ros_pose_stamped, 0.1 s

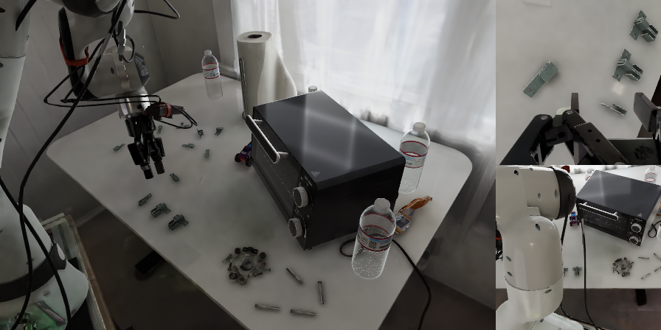R 296 244 59, -10 -53 -84, -60 -65 47, 61. Camera 190 -541 647, 35 70 -62, 86 -51 -9
pose: {position: {x: 0.2963, y: 0.2443, z: 0.0590}, orientation: {x: 0.906, y: -0.317, z: 0.044, w: 0.277}}
gripper: {position: 0.0606}

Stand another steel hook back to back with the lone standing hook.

pose: {position: {x: 0.3056, y: 0.2514, z: 0.0606}, orientation: {x: 0.939, y: -0.249, z: -0.052, w: 0.232}}
gripper: {position: 0.0599}
